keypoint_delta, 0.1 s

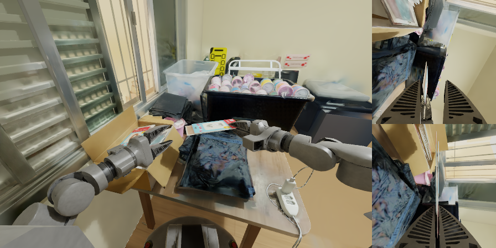R 208 353 587, -45 25 86, -13 -97 22, 6. L -75 334 491, 56 8 82, -17 -96 21, 56. Base. Camera 649, 0 50 86, 100 0 0

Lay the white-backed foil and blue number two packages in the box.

R484473505481501488481510486 L500500500499495501501504499 B500500500
